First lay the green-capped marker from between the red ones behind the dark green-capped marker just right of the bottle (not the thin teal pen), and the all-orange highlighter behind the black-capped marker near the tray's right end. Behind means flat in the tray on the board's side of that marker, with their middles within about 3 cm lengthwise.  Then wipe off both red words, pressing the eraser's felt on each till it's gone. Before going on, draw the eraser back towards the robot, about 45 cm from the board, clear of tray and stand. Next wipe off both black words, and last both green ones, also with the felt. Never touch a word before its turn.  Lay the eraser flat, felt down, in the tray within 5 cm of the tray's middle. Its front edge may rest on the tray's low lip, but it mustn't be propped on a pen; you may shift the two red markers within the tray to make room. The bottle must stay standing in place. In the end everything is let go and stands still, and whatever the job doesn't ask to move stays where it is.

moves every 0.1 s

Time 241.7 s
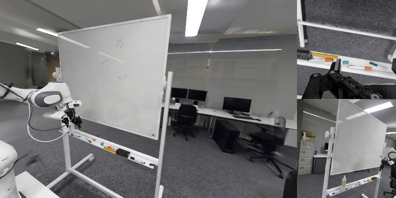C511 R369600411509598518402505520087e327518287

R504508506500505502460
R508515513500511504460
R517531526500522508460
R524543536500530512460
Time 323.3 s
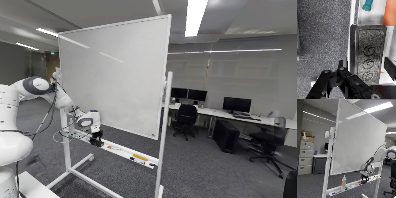C511 R381665465503600508528491596066e328526386

R494458485500500500522
R489443473500500500522
R478437454499501502518
R470439444499501503508e534443408
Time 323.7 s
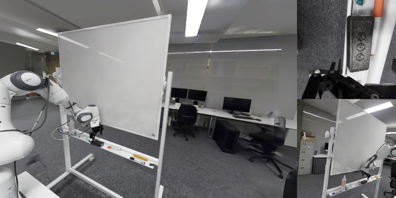C511 R383652464508599510527488596087e328519378

R468460446498501506500e541453419
R468474453498501507500e568464426
R471488459498501507500
R473487459498501507500
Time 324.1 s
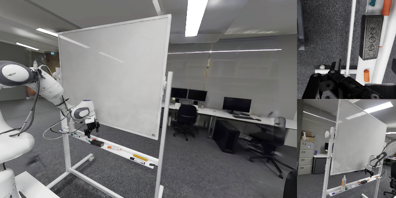C511 R380639453510599509527489596087e339508358

R473489464500501508500
R474488470501501509500
R480491479501501508500
R485496485500500505500
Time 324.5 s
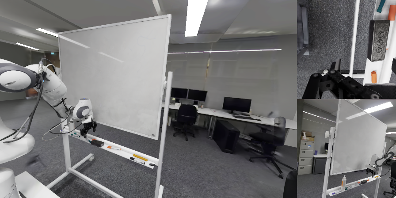C511 R375634446503599510528489595087e361506342

R489502488
R491506489497500500500
R493508489496500499500
R495508489496500498500
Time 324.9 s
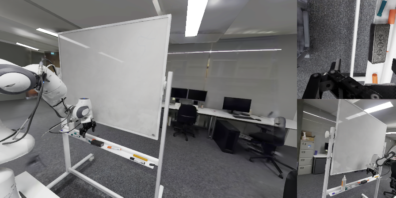C511 R374634445502599510528490595087e364506339

R496507491497500498500
R498505494
R499503497
hold
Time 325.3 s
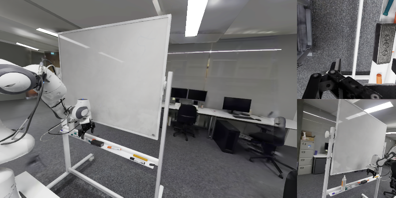C511 R373636443503600508528491596087e364506339

hold
hold
hold
hold
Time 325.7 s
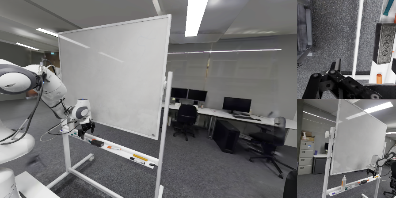C511 R373636443503600508528491596087e364506339

hold
hold
hold
hold
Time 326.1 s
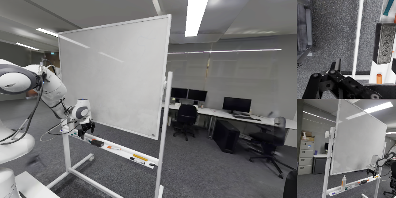C511 R373636443503600508528491596087e364506339

hold
hold
hold
hold
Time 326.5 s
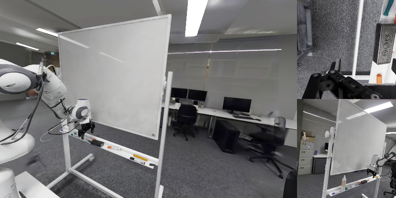C511 R373636443503600508528491596087e364506339

done
